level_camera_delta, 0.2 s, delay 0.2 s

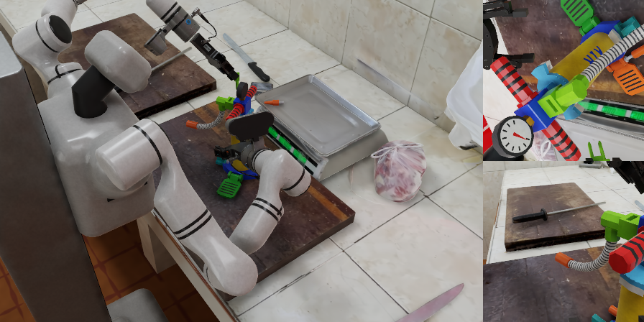R -25 813 926, -36 49 80, 91 0 41, 61. L -23 725 1102, 69 69 -21, -30 53 79, 22. Camera 1010, 0 68 73, 100 0 0

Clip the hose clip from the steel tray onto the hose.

R500500500500500500501 L498489490554553482486
